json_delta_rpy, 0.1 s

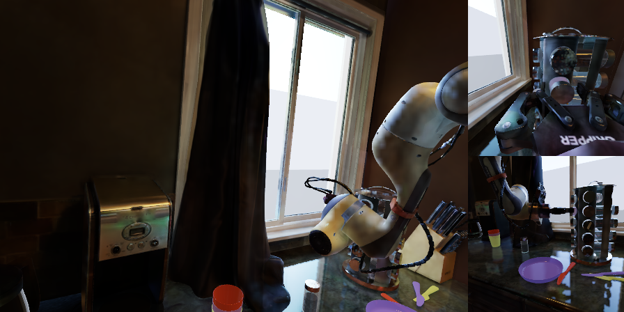R 543 -281 242, 26 -97 -2, -97 -26 0, 67. Camera 32 588 525, 86 -50 -10, -50 -86 8

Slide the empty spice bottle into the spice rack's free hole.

{"arm": {"position": {"x": -1.4, "y": 4.4, "z": -0.4}}}
